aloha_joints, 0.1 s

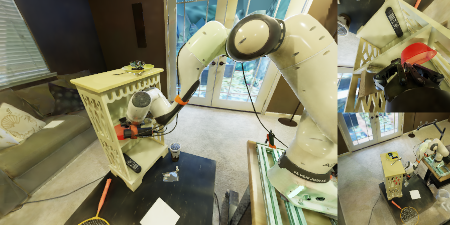R joints -6 42 12 -95 -81 155 117, 777 43 439, 57 -28 -77, 65 73 21, 6. Camera 295 474 902, 39 -76 -52, -90 -44 -4
[-0.109, 0.738, 0.207, -1.660, -1.408, 2.707, 2.050, 0.07]

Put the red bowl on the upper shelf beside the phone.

[-0.110, 0.733, 0.208, -1.669, -1.407, 2.708, 2.051, 0.00]
